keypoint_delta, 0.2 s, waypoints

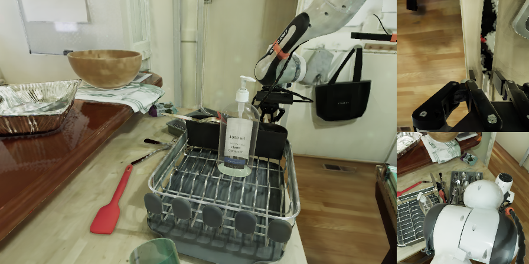R 308 439 955, 1 100 3, -97 0 24, 30. Camera 454, 1 45 89, 100 -3 0

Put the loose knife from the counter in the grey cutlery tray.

R497507507504500499495500502
